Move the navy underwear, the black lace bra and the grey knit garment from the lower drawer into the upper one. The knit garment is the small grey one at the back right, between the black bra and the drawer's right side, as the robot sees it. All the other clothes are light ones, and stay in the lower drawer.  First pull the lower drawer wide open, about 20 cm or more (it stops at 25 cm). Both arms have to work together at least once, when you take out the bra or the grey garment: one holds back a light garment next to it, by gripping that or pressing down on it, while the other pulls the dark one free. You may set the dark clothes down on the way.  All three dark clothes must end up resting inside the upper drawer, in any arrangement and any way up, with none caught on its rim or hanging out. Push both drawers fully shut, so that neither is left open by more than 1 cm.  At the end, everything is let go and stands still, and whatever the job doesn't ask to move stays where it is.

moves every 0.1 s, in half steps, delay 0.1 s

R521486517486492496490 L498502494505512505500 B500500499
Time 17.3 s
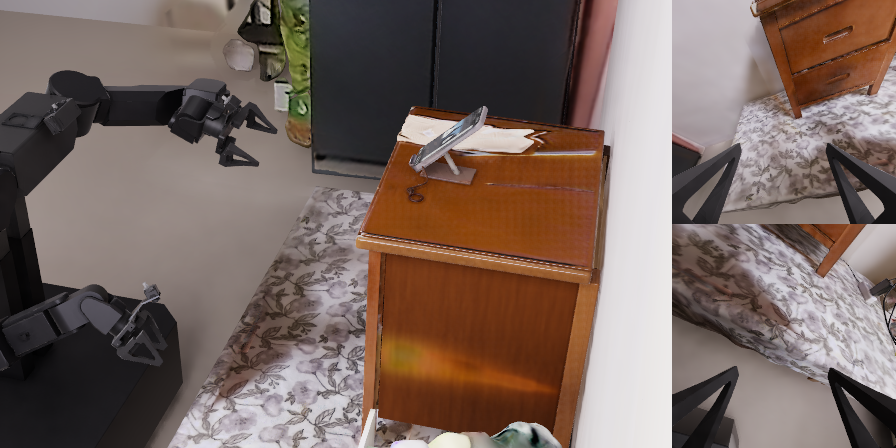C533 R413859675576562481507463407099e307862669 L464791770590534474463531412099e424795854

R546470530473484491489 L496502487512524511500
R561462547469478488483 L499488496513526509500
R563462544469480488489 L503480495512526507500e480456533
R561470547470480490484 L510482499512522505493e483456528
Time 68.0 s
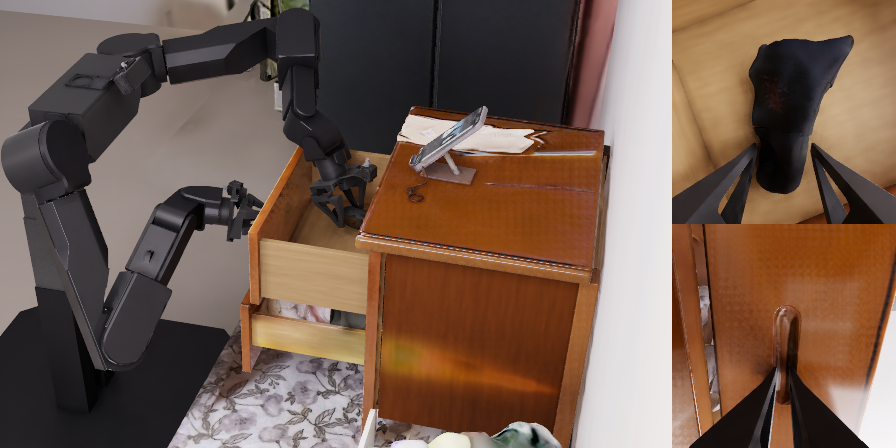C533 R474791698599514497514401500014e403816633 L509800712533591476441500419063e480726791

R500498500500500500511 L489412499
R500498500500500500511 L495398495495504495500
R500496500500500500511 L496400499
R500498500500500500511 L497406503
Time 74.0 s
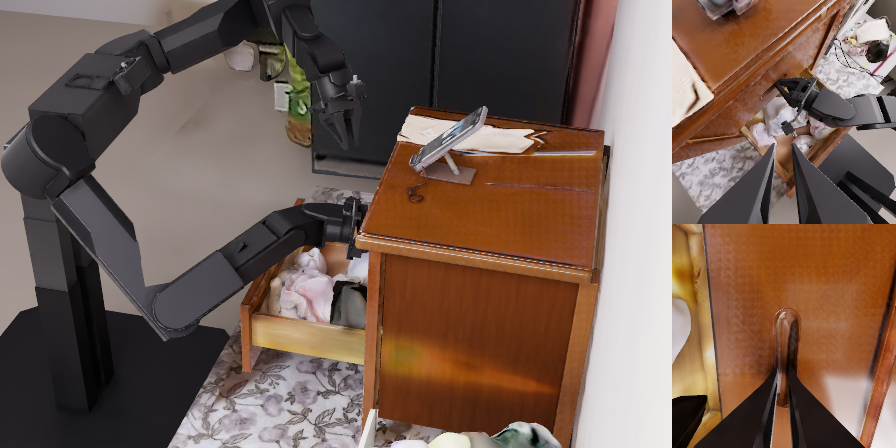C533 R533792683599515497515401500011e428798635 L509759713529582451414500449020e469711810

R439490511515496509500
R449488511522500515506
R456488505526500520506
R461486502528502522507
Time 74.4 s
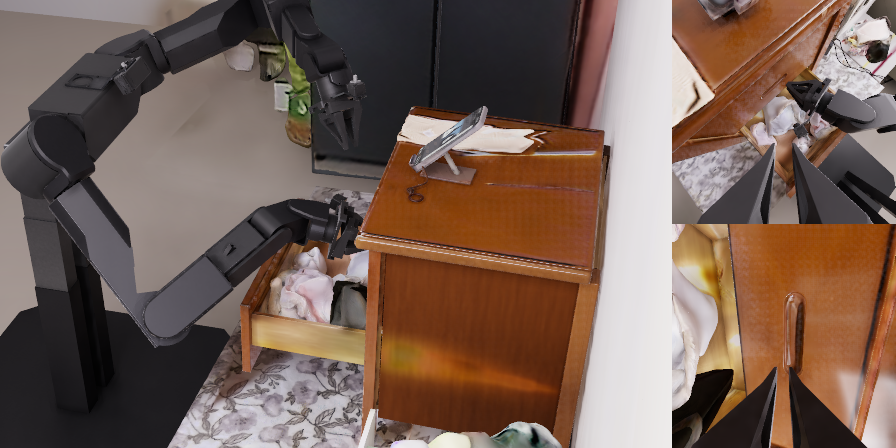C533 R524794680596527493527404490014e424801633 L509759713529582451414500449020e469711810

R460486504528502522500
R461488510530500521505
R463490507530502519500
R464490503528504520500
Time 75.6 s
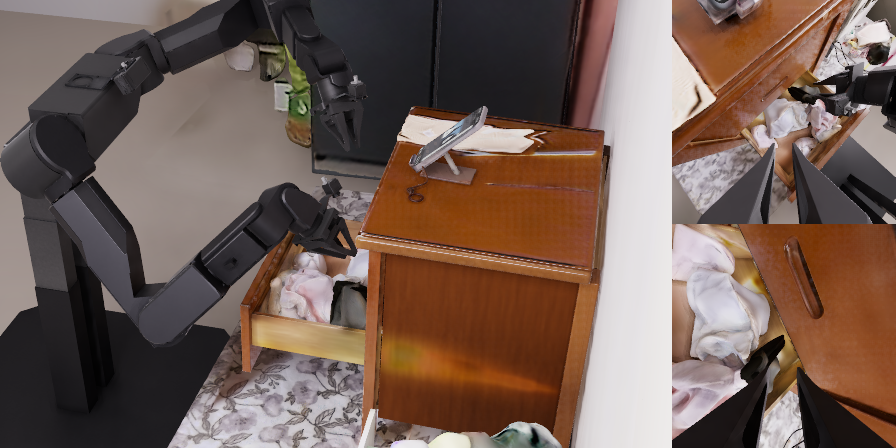C533 R508795672571570505557446438031e421808639 L510761713531581449414500449020e470712810

R487506505505502505500 L499558488
R490502509509504502500 L498552484
R490504511513510503500 L504556483
R491508513515512502500e490500492 L503578481
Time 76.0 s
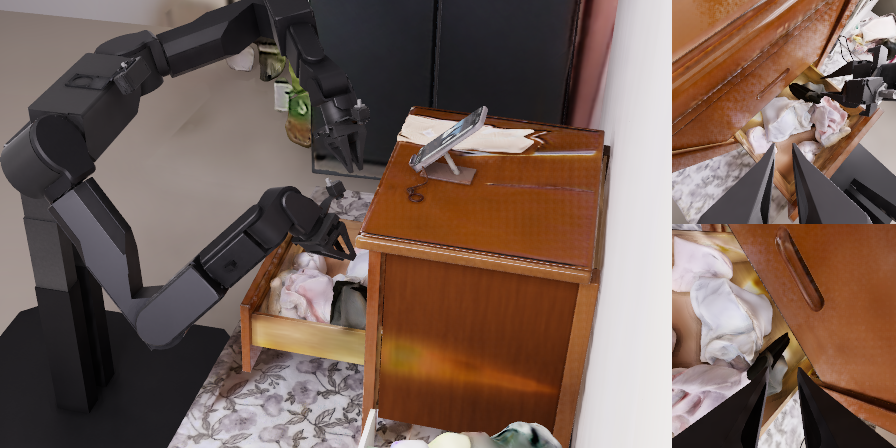C533 R508797671568573505554454430031e420808637 L512772711531581449414500448020e473718807

R492504518513506501500e491492482 L499562488
R489506513506504500506 L500554485
R492500510512510499506 L506556482
R491500515515512500500 L503578481
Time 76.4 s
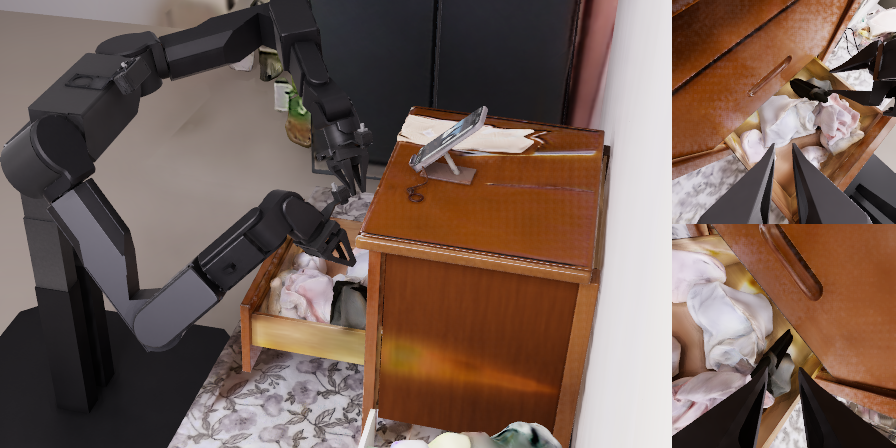C533 R508799671567574504547462420035e419808636 L513784708530581449414500448020e476723804

R490500519510506499500e495498495 L497562486
R492498518512506497500e495494487 L501550487
R491500513508506498500 L507544486
R491494515508506498500 L502554485
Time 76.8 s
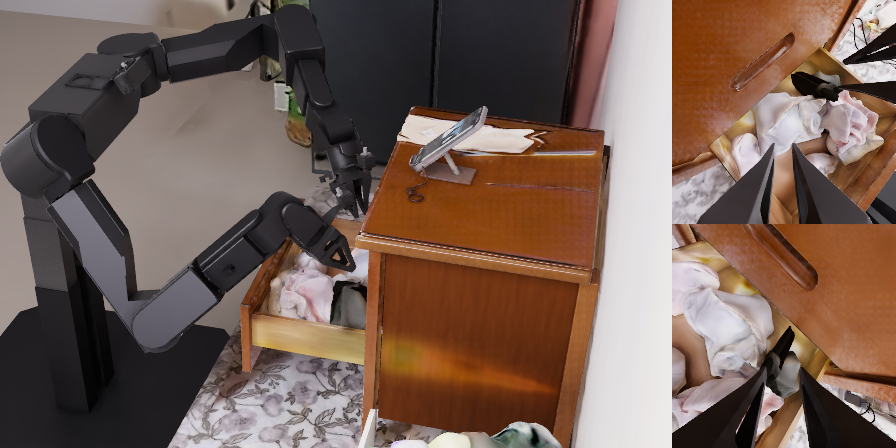C533 R508801670566575504539470413037e418809637 L515796706530581450415500448020e479729800

R490494519508504498500 L497550488
R491496521508502498500e498494490 L499534488
R492496518505500497500e497488482 L499522490
R491500513508508500506 L498514492
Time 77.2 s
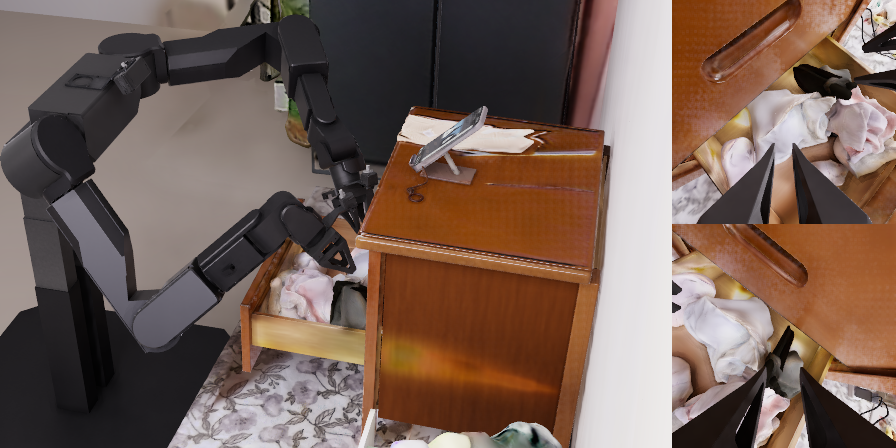C533 R508802670566575503533475409037e418810637 L515803705530581450415499448020e480734797

R495498512518520499506 L495506495
R495502520523522500506 L495502495
R491510521525522502500e495514520 L495500495
R493504514516512500500e496500499 L495500495
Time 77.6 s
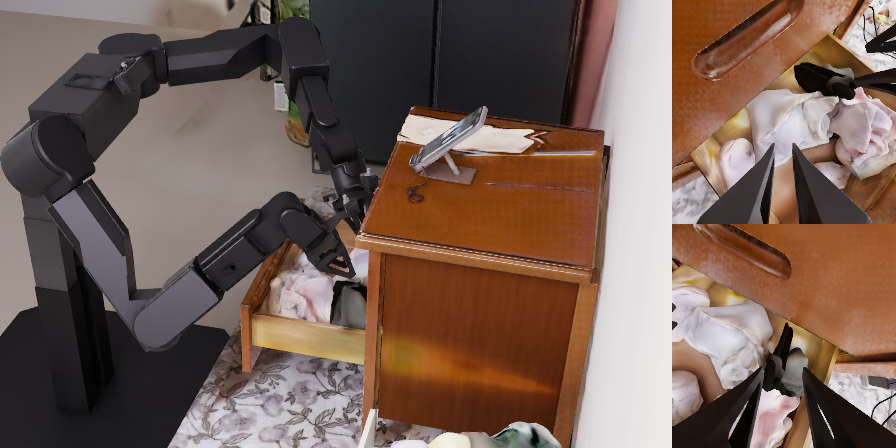C533 R508803670565576502517488402043e418811640 L516805705530582450415499448020e481734796

R493504512510510499500 L495500495
R495508512519518501500 L495500495
R494506516515512500500 L497498495
R493504520506500500500e498498499 L498496499
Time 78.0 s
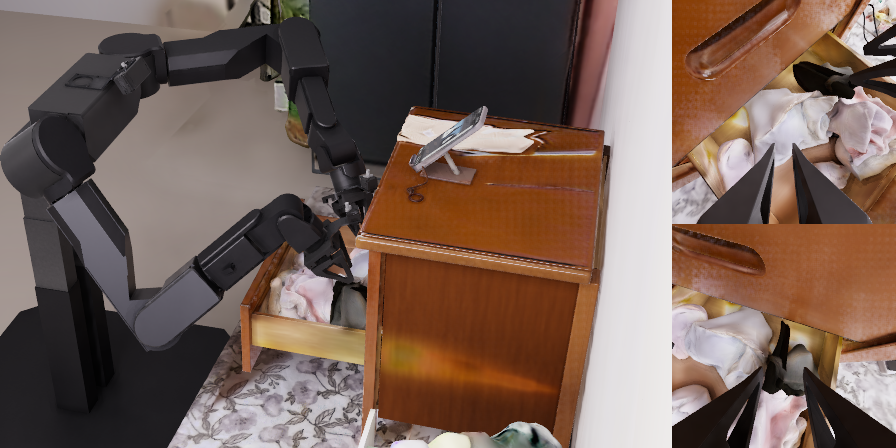C533 R508805670564577502505498400044e418812641 L515805704530582451415500448020e481734795

R494498510e498492486 L500496498
R494498508
R496492509
R497492511
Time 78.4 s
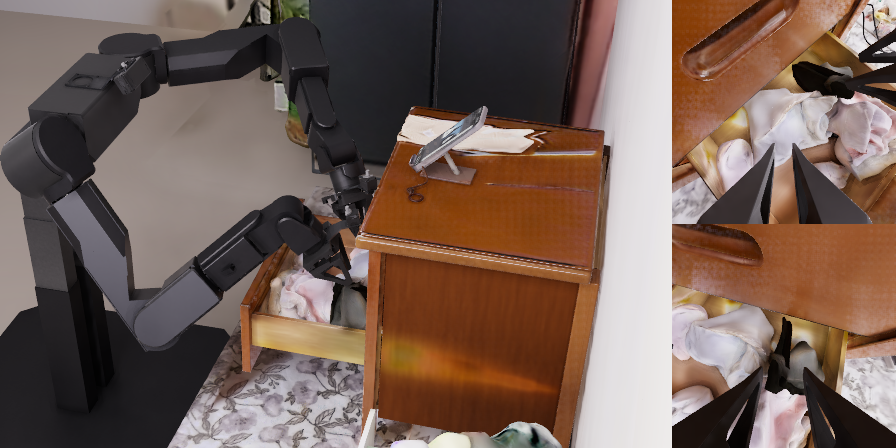C533 R508806670563577502503500400044e417813642 L515806704530582451414500448020e481734795

R497492511
R497492505
R499492502
R499494502 L500496500
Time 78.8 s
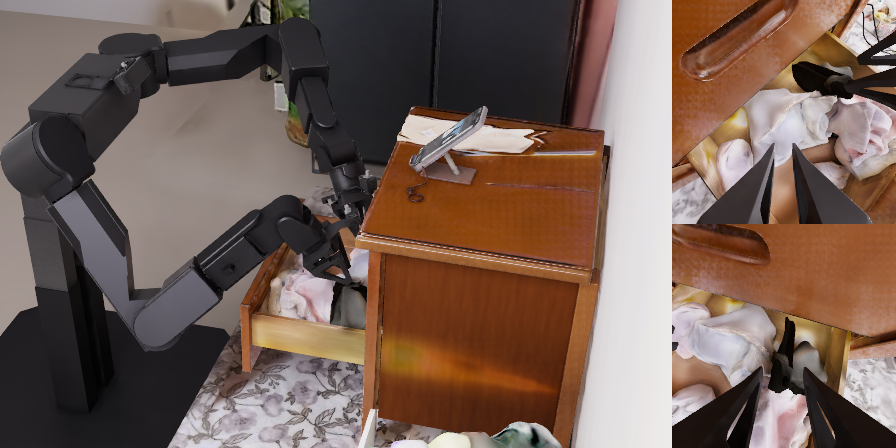C533 R507806671563577503504500400044e417812642 L515806704529582451414500448020e481734795

R499494502
R500496502
hold
hold
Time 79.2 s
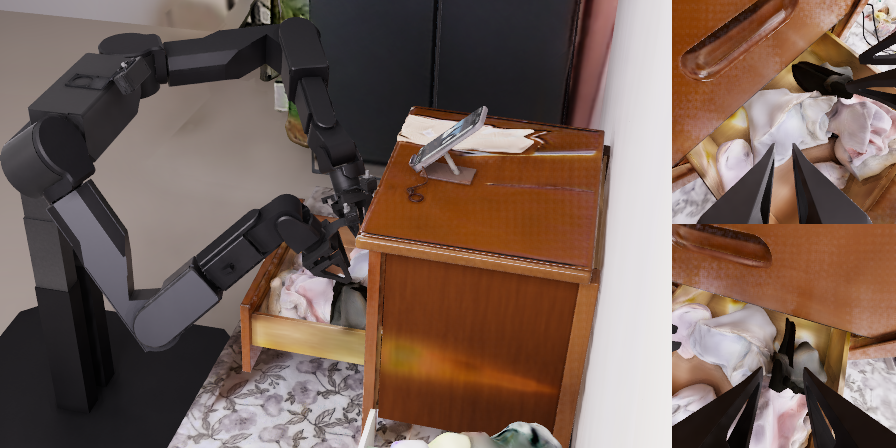C533 R507806671564577503504500400044e417812642 L515806704529582451414500448020e481735795

R510514498500506500500 L501516496
R519532495500510500500 L504536491
R521552495499510504500 L506550490
R520560499500508506500 L505556497
R509546502500506506500e498498499 L506534500
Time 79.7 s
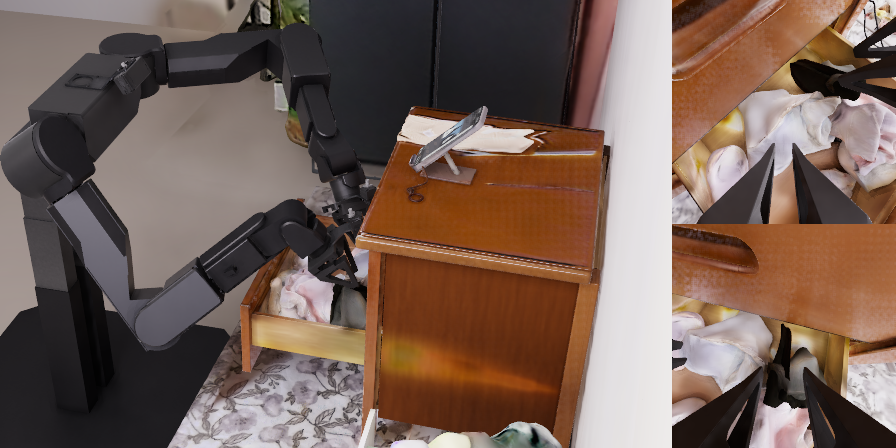C533 R511809670566575500500500400044e418813642 L515811702529581450414500449020e482737792

R504544501500504506500e497496495 L507522502
R508540498 L504518501
R506542490500504506500 L502524501
R502532493500504506500 L500522502
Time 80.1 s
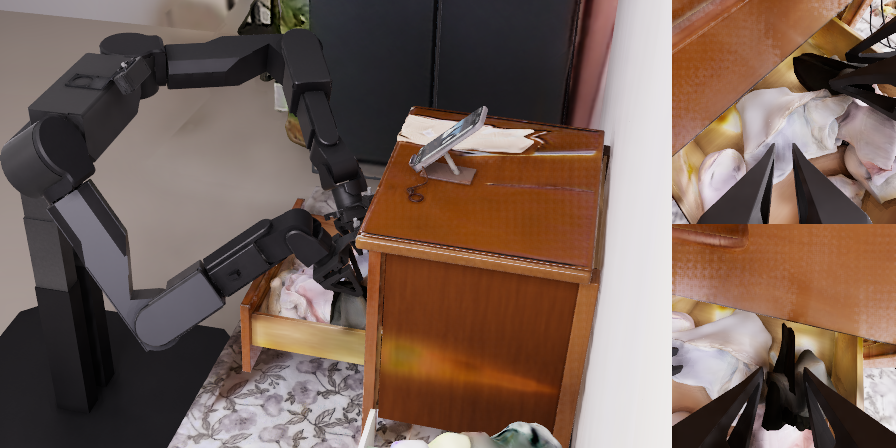C533 R513814671566575498498500400044e418813643 L516814701530581450414500449020e482740791

R501530496 L500516502
R500532500 L503514503
R500536500501500506500e496498493 L500516502
R498536500501500506500e496496493 L501518504
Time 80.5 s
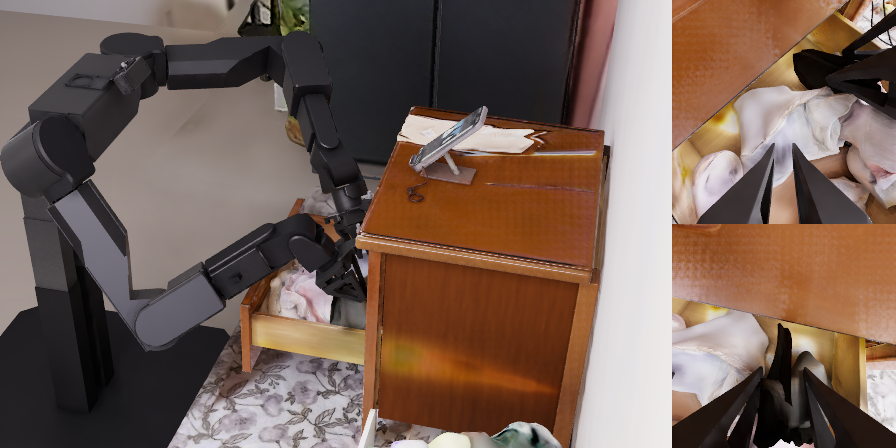C533 R515817670567575498497500400044e417813642 L516816701530581450414500449020e482741790

R500534494498502507500 L501520504
R500536492498502507500 L499520504
R499532494500502506500 L499520504
R495528497500502508500 L497518505
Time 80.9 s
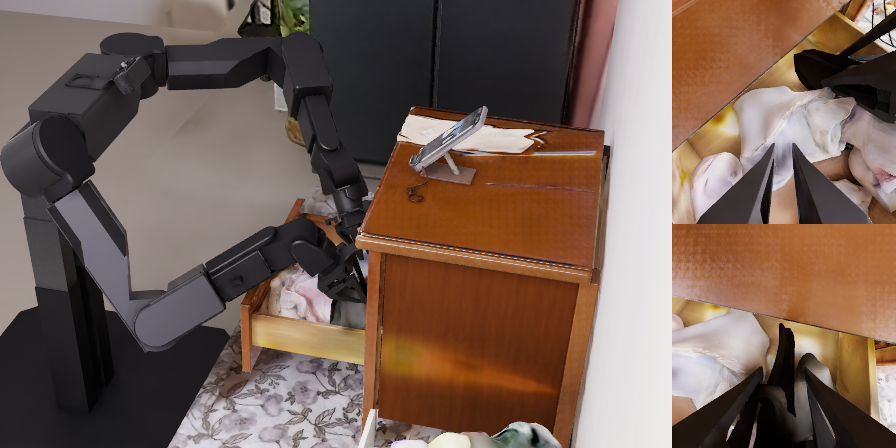C533 R515818670567574499497500400044e417812642 L517817701530581450414500449020e482741790

R493524498500502508500 L497516505
R496524499500500506500 L497516505
R496522499 L497516505
R496524499500502506500 L497512505
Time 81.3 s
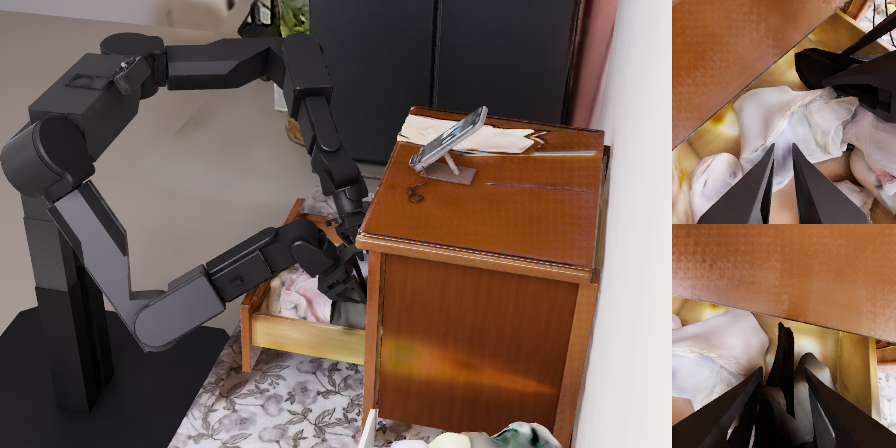C533 R516819670567575498497500400044e417812642 L517817701530581450414500449020e482742790

R494522500500502506500 L497508505
R494518501 L497506505
R494512501 L499506504
R496510501 L499504502
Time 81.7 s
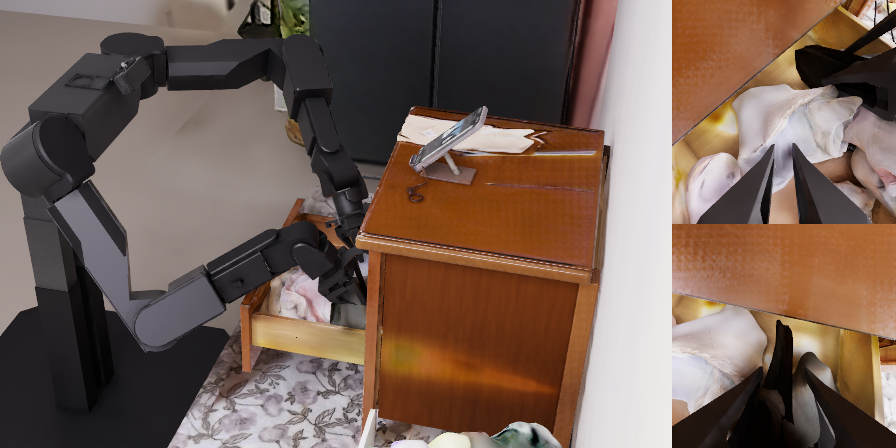C533 R515821670566575498497500400044e417812642 L517818701530581450414500448020e482742790

R496510501 L499502502
R496508499
R496508501
R496508501
R496508501
R496508501
R496508501
R496508501
R496508501
R496508501
R496508501 L498504500
R496508501 L500510500
R496508501 L500514500
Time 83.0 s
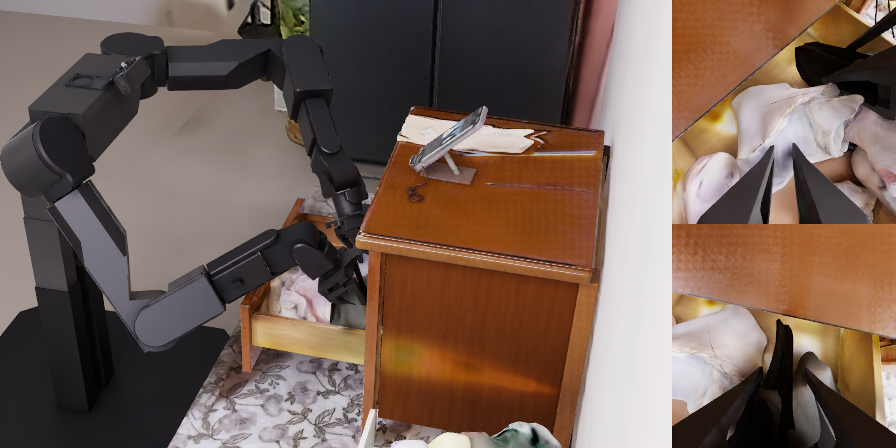C533 R515821670566576498497500400044e417812642 L517819701530581450414500448020e482742790

R496508501 L500512502
R496508501 L500512502
R496508501 L499512502
R496508501 L499512502
R496508501 L499512502
R496508501 L499510502
R496508501 L499512502
R496508501 L499512502
R496508501 L499510502
R496508501 L499510502
R496508501 L499510502
R496508501 L499510502
R496508501 L499512502
R496508501500500502460 L499510502
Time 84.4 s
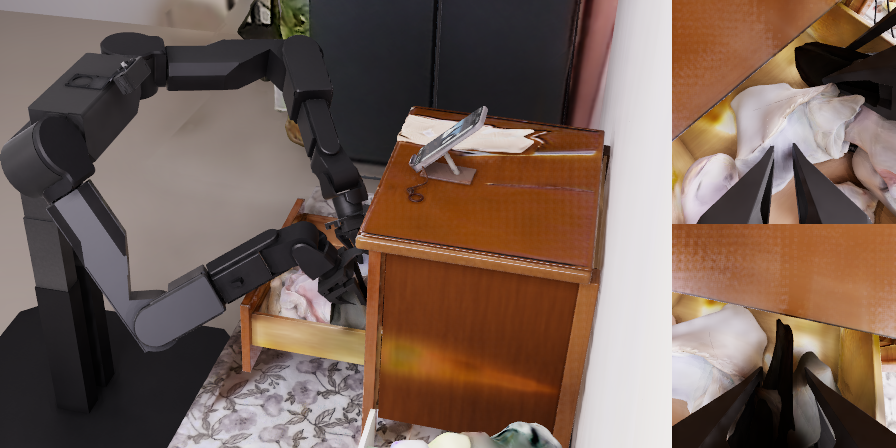C533 R515821670565576498497500400044e417812642 L517819701530581450414500449020e482743790

R496508501500500502460 L499510502
R498506500500500502470 L499510502
R498506500500500502481 L499510502
R498506499500500502483 L499510502
